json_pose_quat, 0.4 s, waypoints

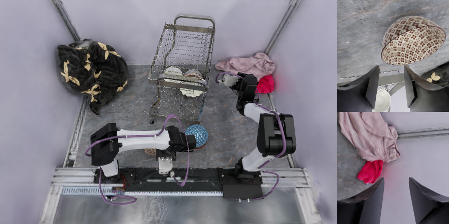R 472 -385 181, 94 -21 -26, 20 -27 94, 40. L 141 66 89, 18 23 -96, -6 97 23, 40. Camera -168 16 955, 49 3 -87, 1 -100 -3
{"right": {"position": [0.472, -0.385, 0.181], "rotation": [0.429, 0.672, 0.424, 0.429], "gripper": 0.040}, "left": {"position": [0.141, 0.066, 0.089], "rotation": [0.094, -0.017, 0.989, 0.116], "gripper": 0.040}}

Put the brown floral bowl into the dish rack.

{"right": {"rotation": [0.430, 0.672, 0.424, 0.430]}, "left": {"position": [0.151, 0.060, 0.094], "rotation": [0.127, 0.011, 0.984, 0.123]}}
